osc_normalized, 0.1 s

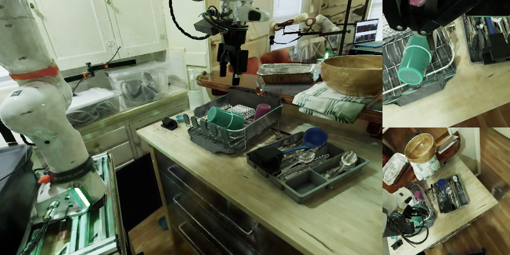R 525 -79 324, -9 11 -99, -11 -99 -10, 85. Camera 183 -641 496, 30 85 -44, 92 -38 -11

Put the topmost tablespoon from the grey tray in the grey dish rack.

[0.127, -0.103, -0.119, -0.018, -0.023, 0.037, -1.00]
